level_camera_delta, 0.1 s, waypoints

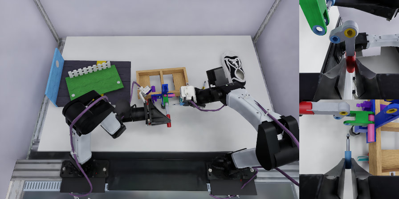R 138 839 443, -79 60 10, -7 -26 96, 11. L 56 834 364, 99 1 12, 3 -98 -19, 16. Camera 955, -2 88 48, 100 2 0

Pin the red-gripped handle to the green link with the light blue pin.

R494502498499501500489 L500504507500499501484
